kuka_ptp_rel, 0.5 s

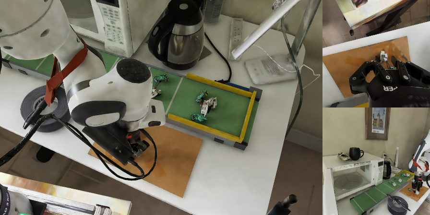R joints -23 14 -16 -156 19 160 -33, 262 -232 31, -9 12 -99, 43 90 8, 51. Camera -52 -413 818, 51 12 -85, 23 -97 0

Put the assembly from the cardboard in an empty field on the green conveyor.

PTP_REL {A1 0.45, A2 -0.29, A3 -0.61, A4 -0.30, A5 -1.15, A6 -0.20, A7 0.66}
GRIP(0.0)
